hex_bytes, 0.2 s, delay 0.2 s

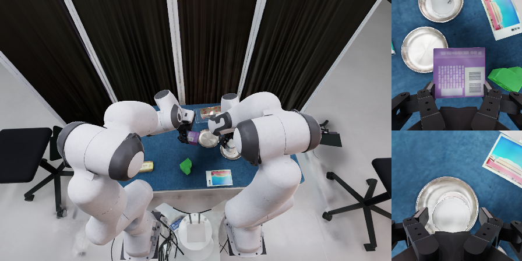R 191 1011 585, 13 97 -21, -85 0 -53, 76. L -46 948 594, 33 94 -7, -23 0 -97, 59. Camera 1102, -1 83 56, 100 1 0

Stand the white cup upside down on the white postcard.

7F78017FE8008008004B4800800800800800800787
